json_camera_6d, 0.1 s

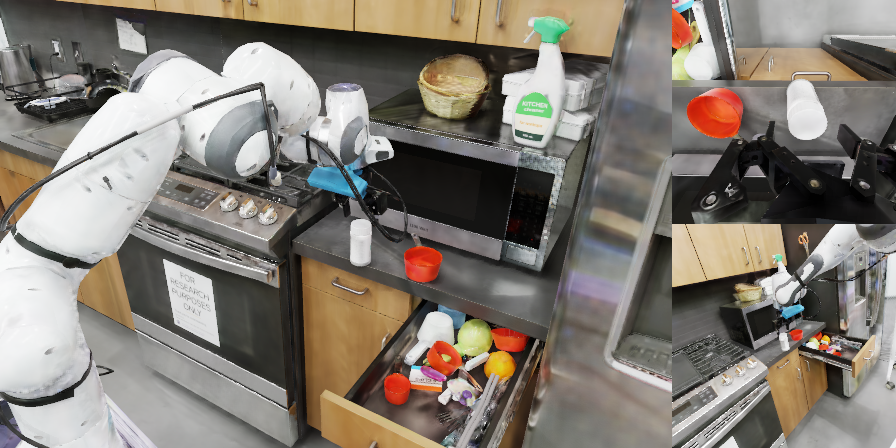R 61 -12 1282, 13 77 62, -82 -27 51, 78. Camera 736, 0 -88 -48
{"arm": {"position": [0.061, -0.012, 1.282], "rotation": [-0.563, 0.572, -0.597, -0.816, -0.272, 0.510], "gripper": 0.078}}

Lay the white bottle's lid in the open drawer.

{"arm": {"position": [0.061, -0.015, 1.286], "rotation": [-0.570, 0.573, -0.589, -0.812, -0.285, 0.509], "gripper": 0.078}}
